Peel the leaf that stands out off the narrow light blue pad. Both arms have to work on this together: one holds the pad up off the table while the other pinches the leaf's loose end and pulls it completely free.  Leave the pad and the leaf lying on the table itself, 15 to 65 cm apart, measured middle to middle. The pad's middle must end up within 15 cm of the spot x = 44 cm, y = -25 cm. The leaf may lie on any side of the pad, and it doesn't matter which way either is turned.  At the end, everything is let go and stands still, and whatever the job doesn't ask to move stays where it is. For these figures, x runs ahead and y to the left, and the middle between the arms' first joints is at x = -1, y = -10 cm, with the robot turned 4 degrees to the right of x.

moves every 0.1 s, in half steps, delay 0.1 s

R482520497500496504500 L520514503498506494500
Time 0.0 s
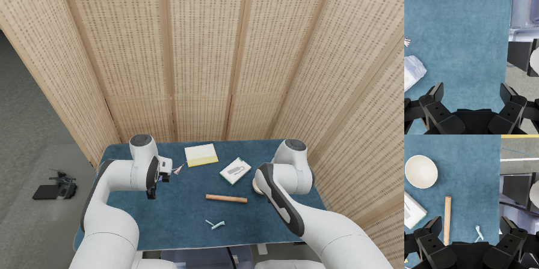C548 R580713354499600498500498400085e579626238 L454711357501600500501500400085e453626239

R466542496500490508500 L540528508497510490500
R452558496499488510491 L553540513497514486490
R454560498497488510491 L551540517497514486490
R458550498497490510494 L545532512497512486494
R458550498499490512494 L547534512497512486493
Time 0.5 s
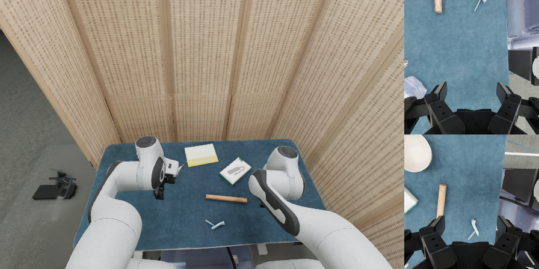C548 R571724353492600496509496400076e581625241 L464718359510599497491498400075e451624245

R456552496499488512494 L553536513497514484493
R454556496499488512500 L555540513495514484500
R454558498499488510493 L553540513495514486494
R454558498499488512493 L553536515495514486494
R454558496497488512500 L555536515497514484500
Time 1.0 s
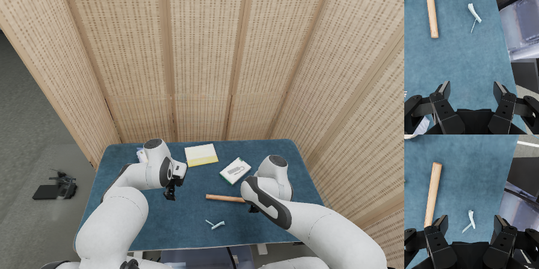C548 R559738351483598493520497402065e583622250 L477728361522597491477496403064e450621257

R454558496499488512494 L553538515497514484493
R454558498499488512494 L553540515497514484493
R456558494499490512500 L555538515495514484500
R458560496497490510494 L555536517495514484493
R460560496499488510494 L553536515495514486493
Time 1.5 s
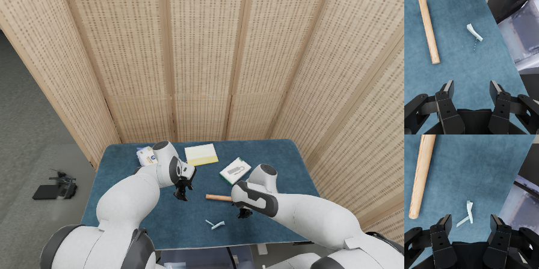C548 R548752349475596489531497405055e583619265 L491737364533593483464496407054e452619273

R458560496499488512500 L553538515497514486500
R464556496499490512495 L551536515497514486494
R470550498499490510495 L543532512497512486494
R476542499500492506500 L535524512497508490500
R480532499500494506500 L528516507498506492500
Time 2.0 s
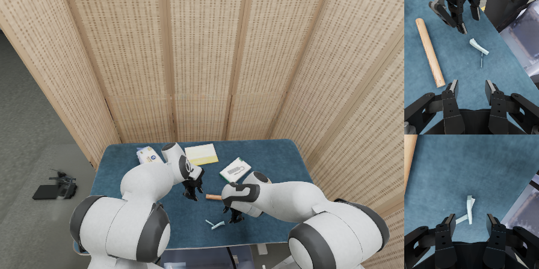C548 R539767347468593485540499408046e577619282 L504746366541588475452498412042e457620288

R490518501 L518508505500504494500
R494516502 L514508503498504496500
R494516500 L512510505498504496500
R490520497 L516512507
R492518500 L514510505498502496500
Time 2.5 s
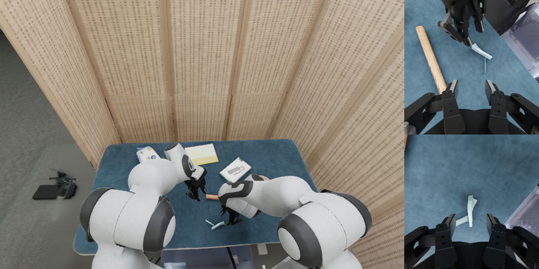C548 R537772346466593484542500409046e573621289 L508749367544585473449499414042e460621293

R492514502 L512508503500504496500
R494514500 L512508505
R492514500 L512510505498502496500
R494512502 L510506505
R498506502 L504504502
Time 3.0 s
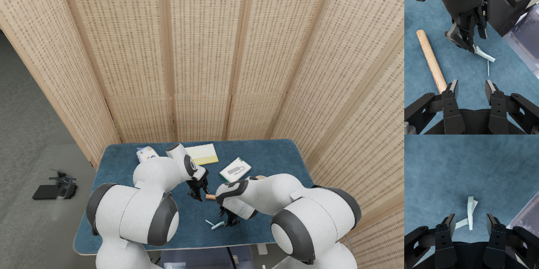C548 R536775346466593484542500409046e570622292 L511751368546584471447500415042e461622296

hold
hold
hold
R494512500500500500493
R490524497500500500493
R486534495500500500492
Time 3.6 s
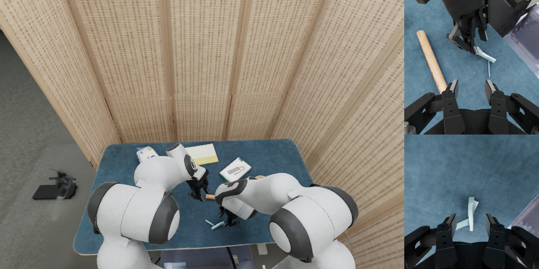C548 R535776346466593484542500409041e568622294 L511751368546584471447500415042e462623297

R486532497
R488524499502502500495
R490520499
R492518498
R494514498
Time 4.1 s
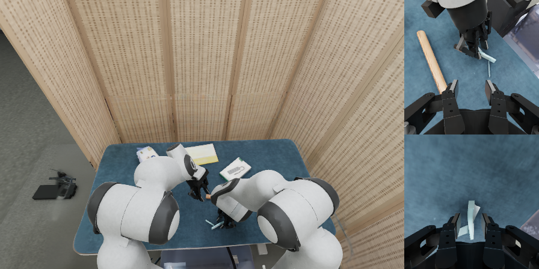C548 R532783344466593485541500409032e563625300 L511751368546584471447500415042e461623297

R498508502500500500468
R498502502500500500468
R498500502500500500472
R500500502500500500481
R500500500500500500489
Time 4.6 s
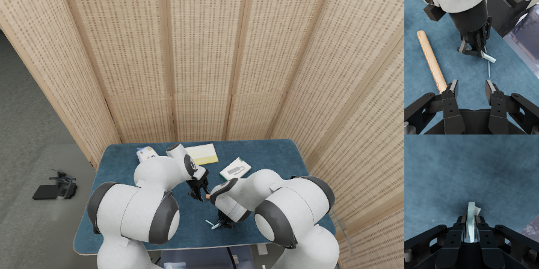C548 R532784344466593485541500409009e562626301 L511751368546584471447500415042e461623297

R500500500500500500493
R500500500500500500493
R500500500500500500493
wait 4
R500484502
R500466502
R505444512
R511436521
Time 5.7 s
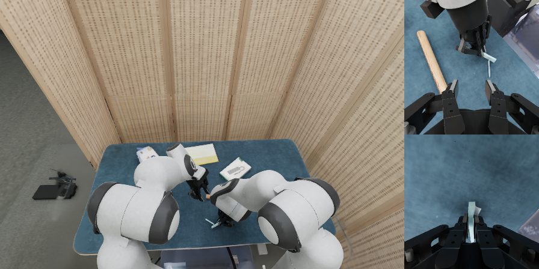C548 R532780346466593485541500409007e564625299 L511751368546584471447500415042e461623297

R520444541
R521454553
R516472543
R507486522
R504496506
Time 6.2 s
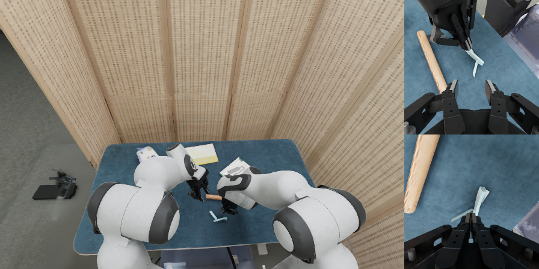C548 R536769356466593485541501409001e572622292 L511751368546584471447500415042e461623297

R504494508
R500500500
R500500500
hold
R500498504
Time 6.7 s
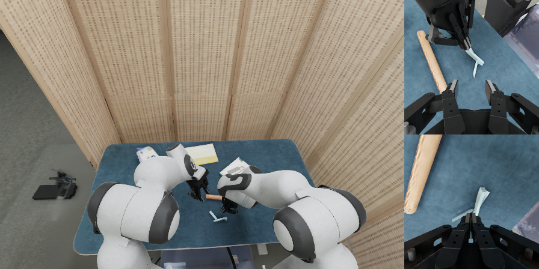C548 R536768356466593485541500409001e572622292 L511751368546584471447500415042e461623297

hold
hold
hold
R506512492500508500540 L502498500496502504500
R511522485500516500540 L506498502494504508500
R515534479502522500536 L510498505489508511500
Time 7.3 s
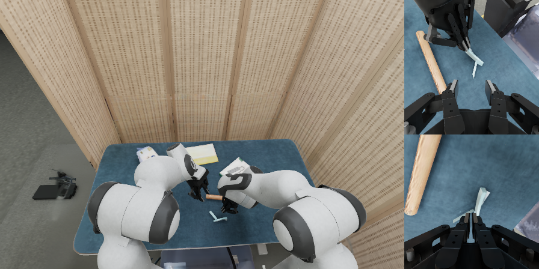C548 R537769356465593486538500407008e571622293 L511751368545584469446498416042e462623298

R511536481502524500528 L512498505487508511500
R503536486502520500519 L512498505485510513500
R497536490500516500511 L510498509485510515500
R488532495500508500496 L514498507483510517500
R488532499502502500495 L514498507483510515500
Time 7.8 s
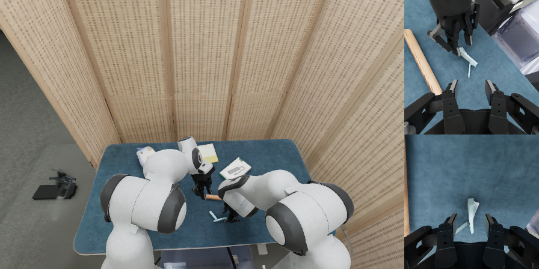C548 R539778352464593492521500402039e568624297 L514751369533583456441482422042e466626305

R488526501502500500495 L512496507485510513500
R490522499 L510496507487508513500
R492514502 L508496506489506511500
R494512502 L508498504491506510500
R496508502500500500468 L502498502496504506500
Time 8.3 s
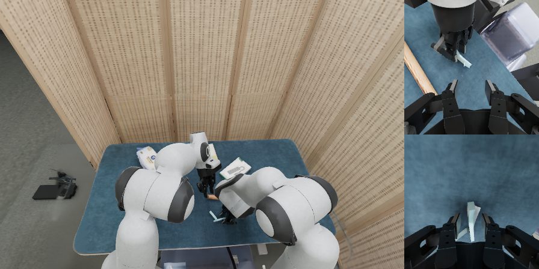C548 R536784351464593492520500402032e563626303 L517750370521580444438466429042e470631313

R498504500500500500468
R498500502500500500472
R498498500500500500481
R498498500500500500489
R498498500500500500493
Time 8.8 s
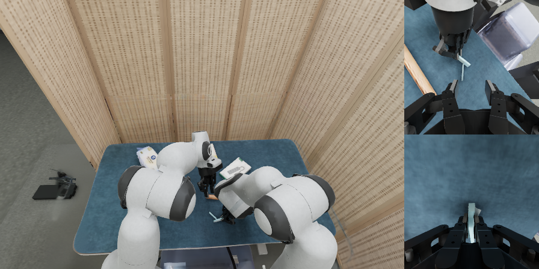C548 R536785352464593492520500402007e563627304 L517750371519579442438464431042e471632314

R500498500500500500493
R500498500500500500493
hold
hold
hold
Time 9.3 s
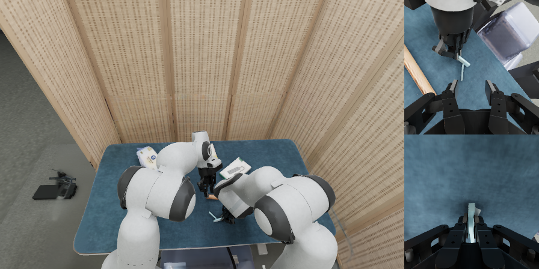C548 R536785352464593492520500402007e563627303 L517750370518580442438464430042e471632314

hold
R500488500
R500476500
R500460498
R500454498
R502472498
R500476498
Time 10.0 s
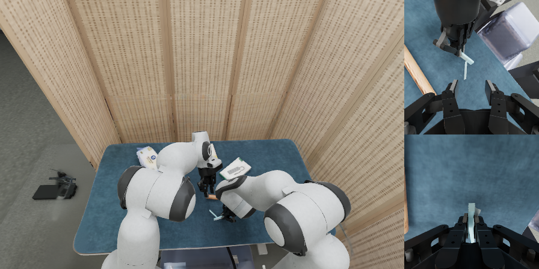C548 R536777352463593493520500402007e567623296 L517750370518580442438464430042e471632314

R502478498
R500470500
R500474500
R502486498
R502488500
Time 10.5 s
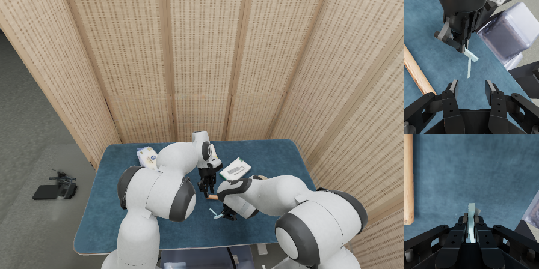C548 R536771351464593492520500402007e572621289 L517750370518580442438464430042e471632314

R500484500
R502484498
R500484500
R502490500
hold
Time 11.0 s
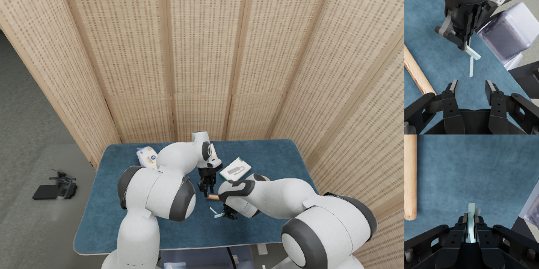C548 R536767351464593492520500402007e574620286 L517750370518580442438464430042e471632314

hold
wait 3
L500508494504500494495
L499516486511502489495
L497526476517502481495
L497528472521502477500
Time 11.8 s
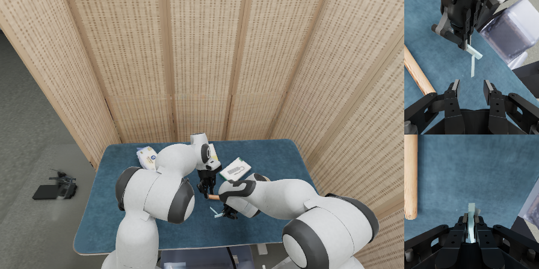C548 R536767351464593492520500402007e574620285 L517752369522581446435471430036e470630311

L499530472521502475500
L501530472521502475500
L505528480517502481495
L505524484513500485495
L511524487507500490494
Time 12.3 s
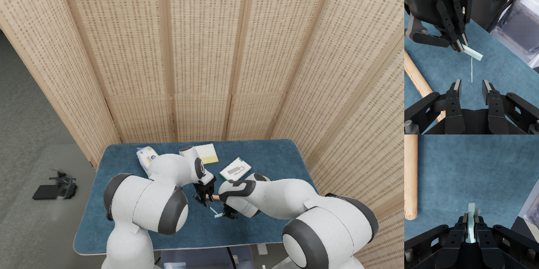C548 R536767351464593492520500402007e574620285 L517760363536584460430496428031e467626304

L511530483
L513530485
L514528491
L512520497
L508514496
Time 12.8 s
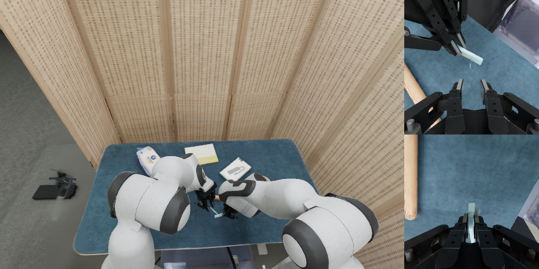C548 R536767351464593492520500402007e574620285 L519766359539584462430500428027e468627305

L504508498500500500474
L504502500500500500474
L502502502500500500478
L502500502500500500487
hold
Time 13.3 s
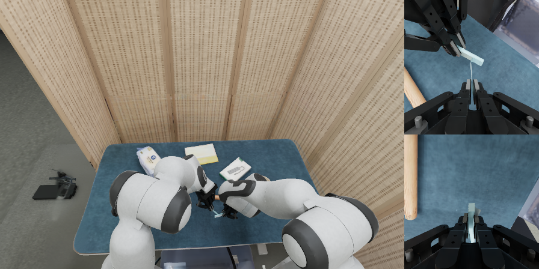C548 R536767351464593492520500402007e574620285 L520768358539584462430500428003e469627306

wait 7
L496500504
L492500508
L485500513
L483500515
L481498517
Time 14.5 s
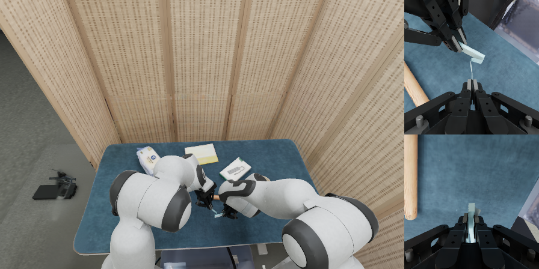C548 R536767351464593492520500402007e574620285 L518768360538584462430500428001e469628307

L481496519
L481492519
L483492515
L485494511
L490496507
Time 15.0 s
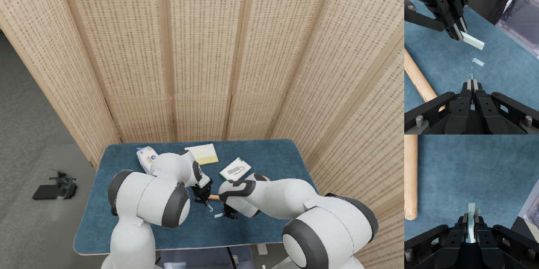C548 R536767351464593492520500402007e574620285 L514766364538584462430500428001e467628308

L490494507
L492494508
L489492509
L489492509
L494496506
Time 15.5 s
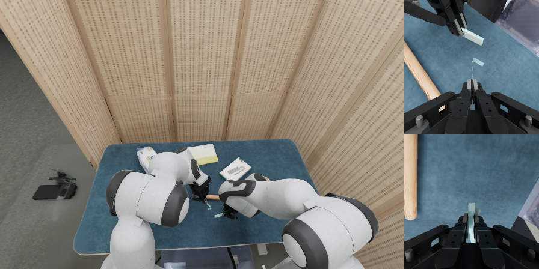C548 R536767351464593492520500402007e574620285 L512765367538584462430500428001e467628308

hold
hold
hold
R508508508 L480506503
R517518519 L460514506
R525526527 L437522511
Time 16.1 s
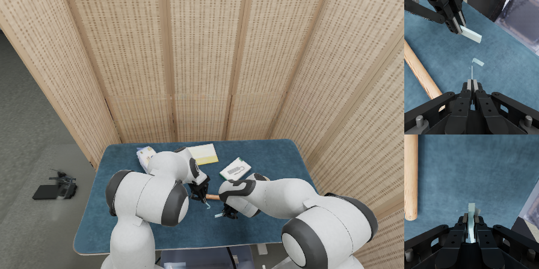C548 R537768352463593492520500402007e574620287 L509765368538584462430500428001e466628309

R525528529 L435524513
R521528525 L437524513
R519528523 L437524515
R513520515 L455516510
R509520513 L459520510
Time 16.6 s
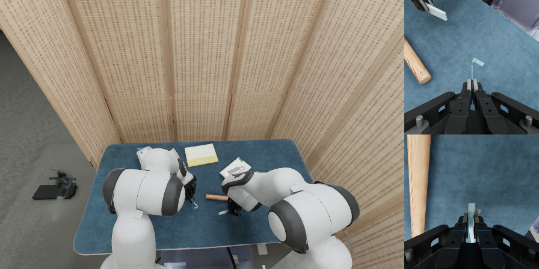C548 R543775358464593492520500402007e570623297 L493772371539584462430500428001e463631314

R507524512 L457526510
R509532513 L453538510
R507532510 L462540508
R502522506 L484534505
R500518504 L494532506
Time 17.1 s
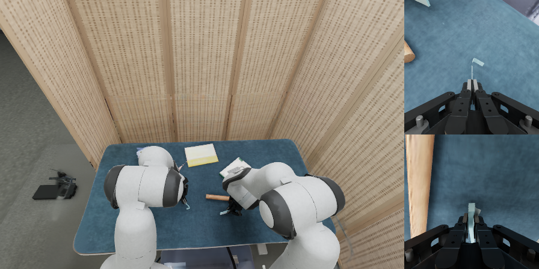C548 R545782361463593492520499402007e567627305 L483780372538584461430499429001e462634320

R500514502 L496524504
R500512502 L500518504
R500506502502500500523 L502508504500500498529
R500502502502500500523 L502504502500500498529
R500500500500500500522 L500500502500498498526
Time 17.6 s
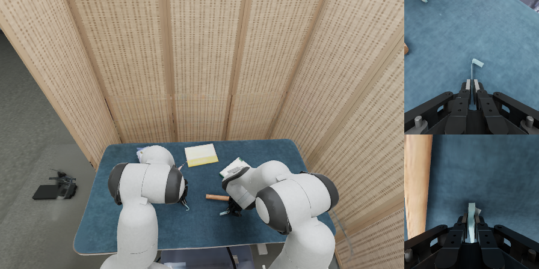C548 R545784361463593492520500402013e566628308 L482784373538584461430499429009e462637324

R498500500500500498513 L500498500500498500517
R498500498500500498505 L502498500500500500509
hold
hold
hold
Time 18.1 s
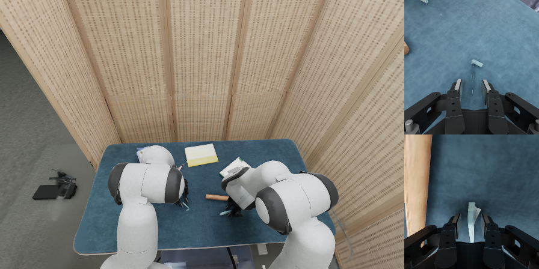C548 R545785361464593493520500402031e566628307 L483784373539584461430499429031e462637324

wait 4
R504478500 L496480504
R508458502 L492460508
R512428503500500502520 L485430513500500500521
R516418499500500502520 L481420515500500500521
R518412499498500500537 L481414517500500500538
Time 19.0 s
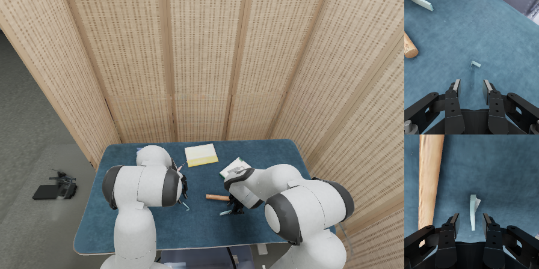C548 R547775362464593493520501402038e571624299 L480774375539584462430500429039e460633319

R518410499498500500529 L483414519500500500529
R516422501498500500534 L485426515500500500534
R516436501500500500526 L487438511498500500526
R508472496498498500518 L494472506498500500518
R502494498498500500509 L498494504500500500509
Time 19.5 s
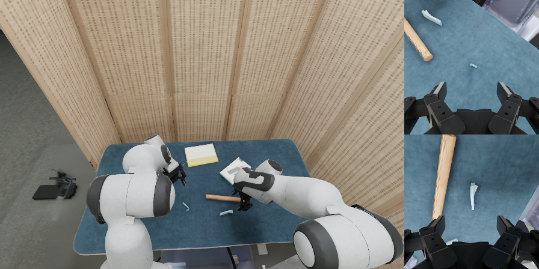C548 R551755362463593493520501402080e581619280 L476755379539584462430500428081e457627309

R500506500 L502506500
L502506500
L504502502
L502502502
L502502502
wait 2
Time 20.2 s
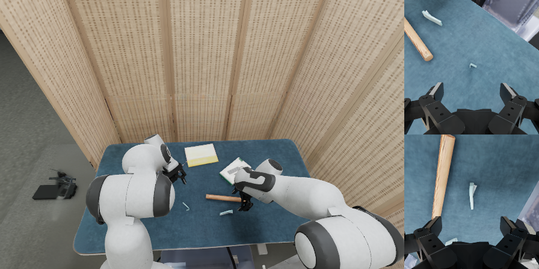C548 R551755362464593493520500402085e581619279 L476755379539584462430500428085e457627309

hold
hold
hold
hold
hold
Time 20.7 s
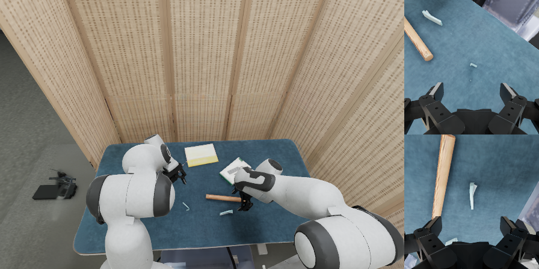C548 R551755362463593493520500402085e581619279 L476756379539584462430500428085e457627309

hold
hold
hold
hold
hold
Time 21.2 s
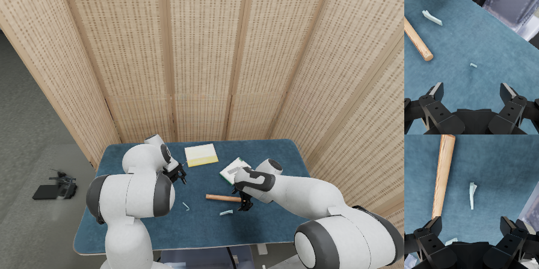C548 R551755362463593493520500402085e581619279 L476756379539584462430500428085e457627309

hold
hold
hold
hold
hold
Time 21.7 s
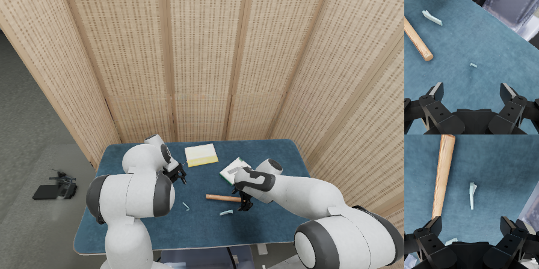C548 R551755362463593493520500402085e581619279 L476756379539584462430500428085e457627309

done
